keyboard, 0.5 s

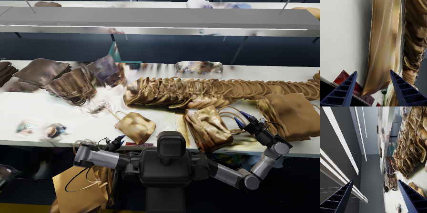R 544 825 435, -49 3 87, -2 100 -4, 82. L -356 1219 399, 37 58 73, 27 -82 51, 65. Camera 1292, -1 85 53, 100 1 0

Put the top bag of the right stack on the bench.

L> a3 r3 s7
